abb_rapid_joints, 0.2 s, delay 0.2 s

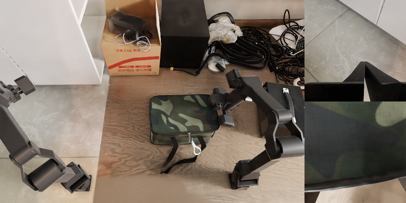R joints 4 93 70 -66 -21 -83, 282 -251 111, -1 36 -93, 100 -4 -2, 86. L joints 42 77 92 -65 -1 1, 249 558 308, 47 43 -77, 66 -75 -2, 0. Camera -127 41 881, 53 -1 -85, -1 -100 0
T_ROB_R: MoveAbsJ [4.2,93.1,70.3,-66.1,-21.3,-83.2], vmax, fine, tool0;
T_ROB_R: g_MoveTo 86.0;
T_ROB_L: MoveAbsJ [41.7,77.1,92.0,-65.4,-0.7,0.6], vmax, fine, tool0;
T_ROB_L: g_MoveTo 0.0;

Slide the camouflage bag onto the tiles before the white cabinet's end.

T_ROB_R: MoveAbsJ [20.7,94.9,72.2,-59.4,-20.2,-64.6], vmax, fine, tool0;
